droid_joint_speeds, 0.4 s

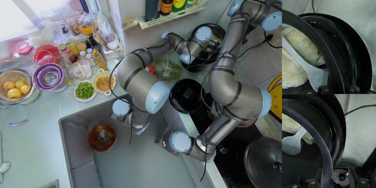R joints -81 -124 -43 -111 100 20, 688 -197 328, -15 14 -98, -23 -97 -11, 43. L joints -102 -101 -99 -40 87 82, 621 -76 254, 45 -18 -88, -89 5 -46, 16. Camera -116 -6 1060, 29 17 -94, 50 -87 0

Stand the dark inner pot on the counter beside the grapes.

[-0.29, 0.34, -0.32, 0.19, 0.14, -0.21, 0.51, 0.00, 0.00, 0.00, -0.01, 0.00, 0.00, 1.00]
